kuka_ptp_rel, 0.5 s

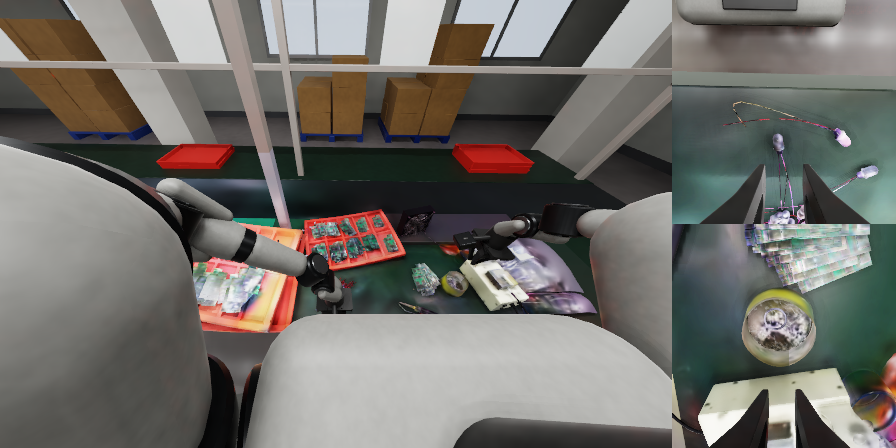R joints -33 92 -50 -115 -2 8 -56, 389 -373 173, 0 10 -100, 100 2 0, 14. L joints -60 32 -108 -100 -48 -5 -48, 283 61 39, -4 1 -100, -2 100 1, 20. Torso joints 660. Base. Camera 63 61 669, 70 -1 -72, 0 -100 1

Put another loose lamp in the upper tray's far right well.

R: GRIP(14.4)
L: PTP_REL {A1 0.77, A2 -0.62, A3 0.00, A4 0.87, A5 -0.29, A6 0.16, A7 0.22}
L: GRIP(21.3)
